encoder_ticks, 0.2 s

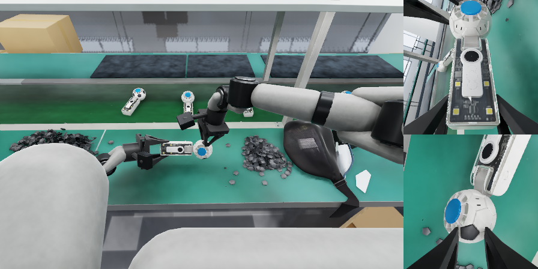R joints -53 21 -64 -94 -12 36 -70, 498 44 140, -6 23 -97, 94 34 3, 26. L joints 2 29 9 -79 -24 -71 -49, 498 179 101, 39 -88 -28, -53 4 -85, 45. Torso joints 601. Base. Camera 61 60 615, 70 0 -72, 0 -100 1
1448,2290,1320,982,1909,2460,1253,26,2076,2379,2147,1154,1777,1237,1496,45,601,0,0,2048

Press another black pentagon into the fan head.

1446,2291,1320,980,1911,2461,1252,28,2078,2385,2144,1143,1788,1246,1492,0,601,0,0,2048
